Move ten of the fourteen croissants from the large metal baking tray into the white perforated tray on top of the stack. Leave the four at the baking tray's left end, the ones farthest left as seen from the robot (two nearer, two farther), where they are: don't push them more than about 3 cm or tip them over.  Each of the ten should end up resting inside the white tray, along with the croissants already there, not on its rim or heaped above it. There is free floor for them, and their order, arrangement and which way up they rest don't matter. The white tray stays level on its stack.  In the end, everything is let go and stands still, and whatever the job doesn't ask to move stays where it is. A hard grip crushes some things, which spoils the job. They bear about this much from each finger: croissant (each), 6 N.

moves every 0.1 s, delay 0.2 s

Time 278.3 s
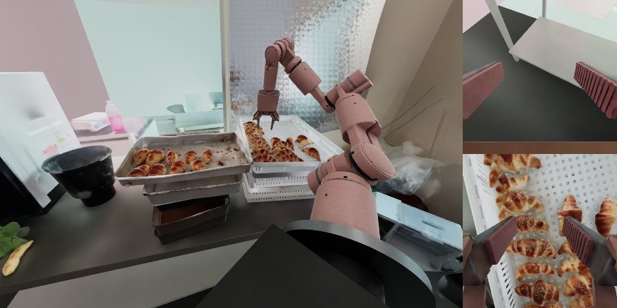C529 R537569436508592539598499483057e581528387 L317689256446568549569502573081e405631165 E456529

R407499436500485499500e423497496
R417508430498485499500e427504490
R431514428496486500500e435510487
R448515435495488500500e447513486
R465513449496491500500e461511487
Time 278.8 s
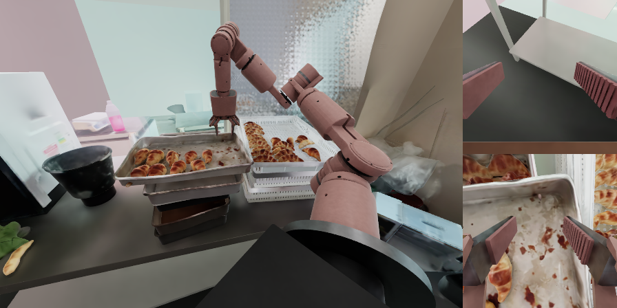C529 R489567404498591541600499509057e544524386 L317689256446568549569502573081e405631165 E456529

R480508469497494500500e478507492
R494503489e492503497
R499500498
hold
hold
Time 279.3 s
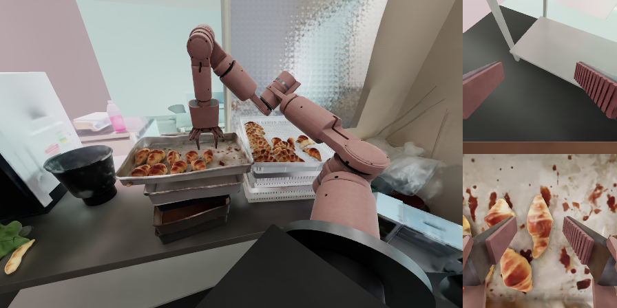C529 R476572385493593536598499521057e528529381 L317689256446568549569502573081e405631165 E456529

hold
R500504501500501500495
R500507501500501500495
R500510501500501500495
R500513501e507500504
R501510500e508496503
R501508501500500500495
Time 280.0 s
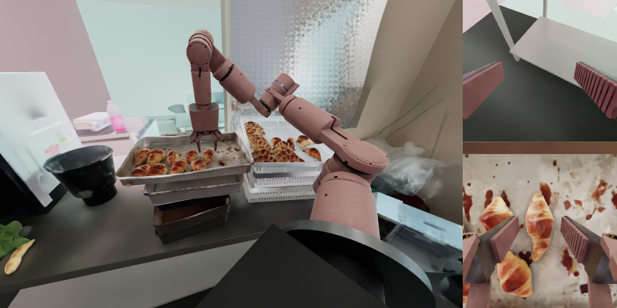C529 R476576385494593536598499519052e528530382 L317689256446568549569502573081e405631165 E456529

R500511500500500500495
R501507500500500500495
R500502500500500500495
R500500500500500500495
R500500500500500500495
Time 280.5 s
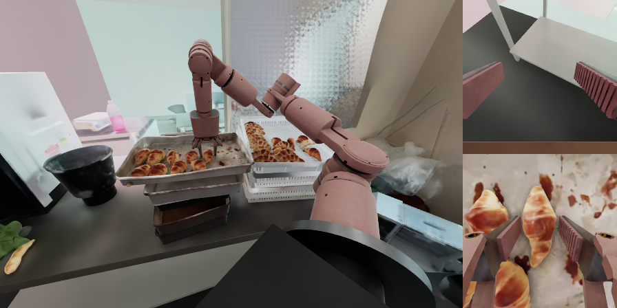C529 R476580385494593536598499520046e530531383 L317689256446568549569502573081e405631165 E456529

R500500501500500500495
R500500500500500500495
R500500500500500500495
R500500500500500500495
R500500500500500500495
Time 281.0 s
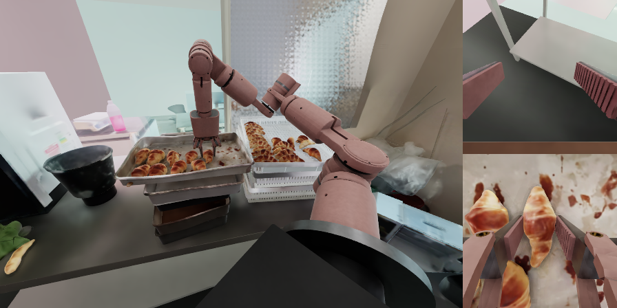C529 R476580385494593536598499520038e530531383 L317689256446568549569502573081e405631165 E456529

R500500500500500500495
R500500500500500500495
R500500500500500500495
R500500500500500500495
R500500500500500500495
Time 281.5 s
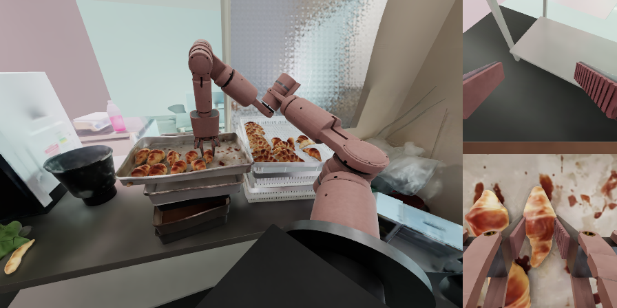C529 R476580385494593536598499520032e530531383 L317689256446568549569502573081e405631165 E456529

R500499500500500500509
R500494500
R500488500
R499486500e503486495
R500487500e504484495
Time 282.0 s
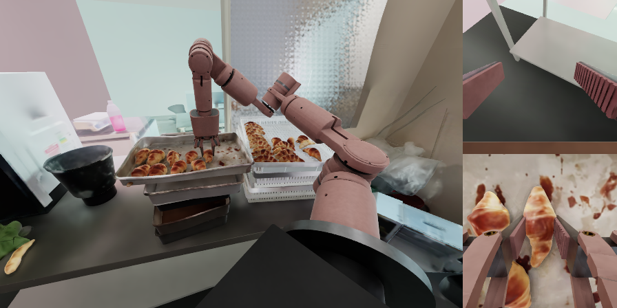C529 R476579385493593535598499520032e531530383 L317689256446568549569502573081e405631165 E456529

R501486500
R500486500
R499486500
R499486500
R499486500
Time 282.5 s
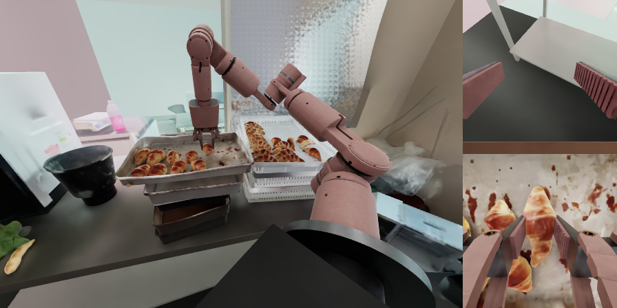C529 R476571386493593535598499520032e531524380 L317689256446568549569502573081e405631165 E456529

R500487500e504486493
R500486499e505484493
R501485500
R500487500
R499487500
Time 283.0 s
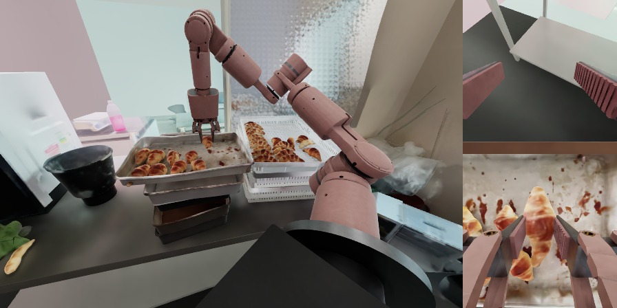C529 R476564386494593535598499519032e532518377 L317689256446568549569502573081e405631165 E456529

R500486500
R500486499
R500486499
R500487500e504486490
R499493500e504490494
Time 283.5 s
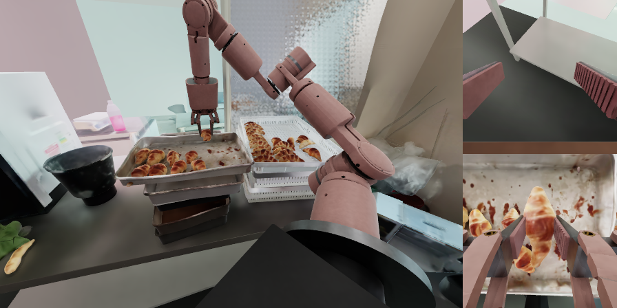C529 R476556386493593535598500520032e531514374 L317689256446568549569502573081e405631165 E456529

R500497500
hold
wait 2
R505501512500505501500e505501503
R521503545500517502500e517503512
R547508583501531504500e533506521
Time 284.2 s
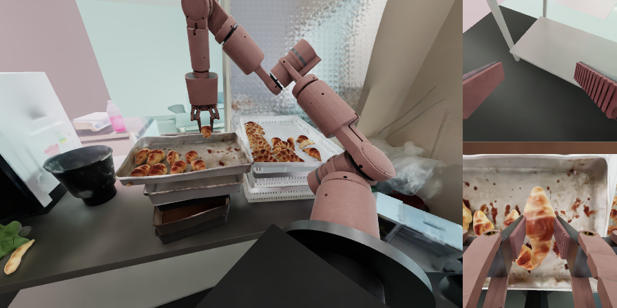C529 R476554386494593536598499518032e534511373 L317689256446568549569502573081e405631165 E456529

R581515609501543504500e548510527
R617524616501550502500e557514526
R648533603502552499500e562518522
R590521551501529498500e536511511
R595523533500527497500e534512507
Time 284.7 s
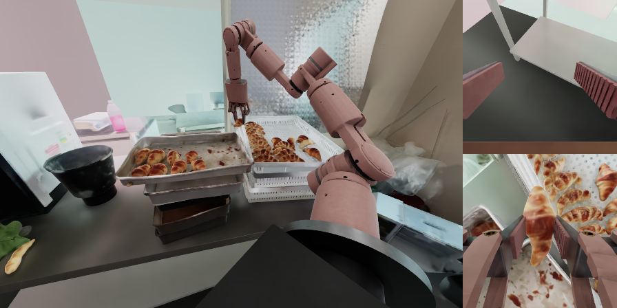C529 R519562437517592535586504449032e554516383 L317689256446568549569502573081e405631165 E456529

R639533536500538494500e548517507
R632533517499534494500e544517504
R580521503499520496500e528511501
R529508499499507499500e510504500
R504501499
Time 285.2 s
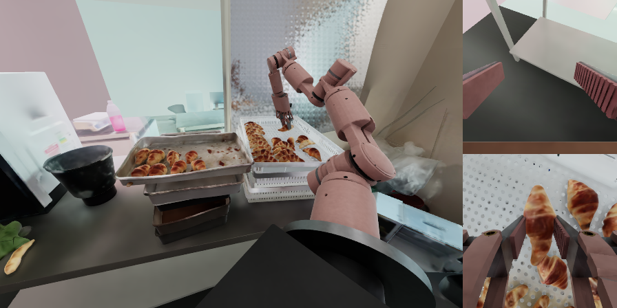C529 R580576455541589519542500409032e575523387 L317689257446568550569502573081e405631165 E456529

hold
hold
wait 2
R500506500
R500512500
R501514500
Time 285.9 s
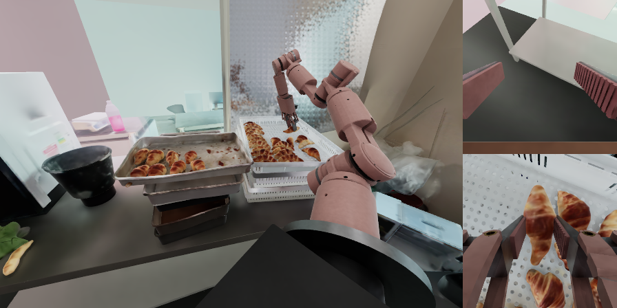C529 R583578455542589517539499408032e577524388 L316689256446568550569502573081e405631165 E456529

R501511500
R501510500
R501512500
R501511500
R501510500
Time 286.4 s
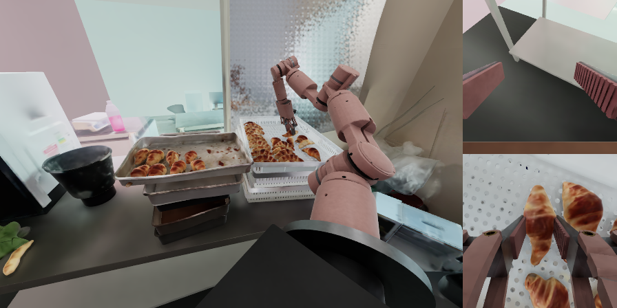C529 R583584455542589517540499408032e580527388 L316689256446568550569502573081e405631165 E456529

R500508500
R500503499500500499518
R500500499500500500518
R501500500500500500512
R501500500
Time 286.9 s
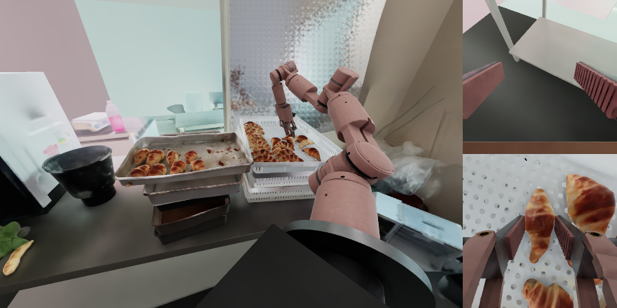C529 R583588455542589518540499408043e582529389 L316689256446568550569502573081e405631165 E456529

R500493500
R500488500
R499486500
R499486500500500500513
R499486500500500500513
